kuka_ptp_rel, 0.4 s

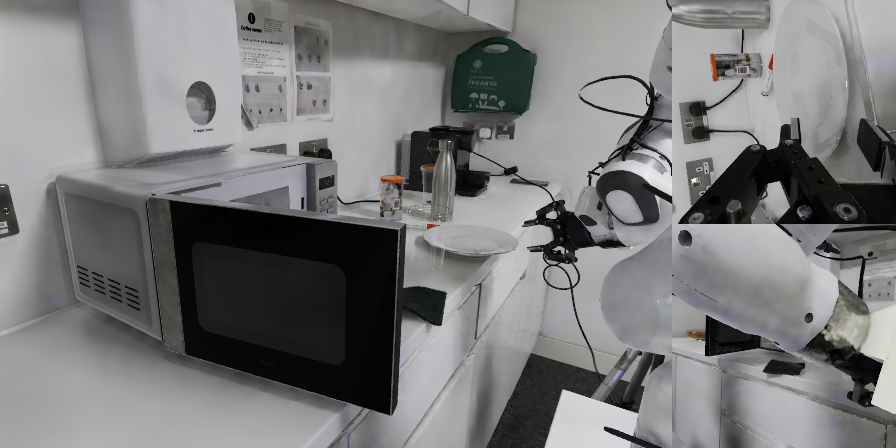R joints -55 -8 -15 -151 115 136 125, 286 -457 79, 83 -42 -37, -33 17 -93, 48. Camera 96 588 395, 55 -79 -29, -82 -57 0

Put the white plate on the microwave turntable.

PTP_REL {A1 0.57, A2 10.98, A3 1.52, A4 3.55, A5 10.12, A6 -8.44, A7 -8.49}
GRIP(42.2)
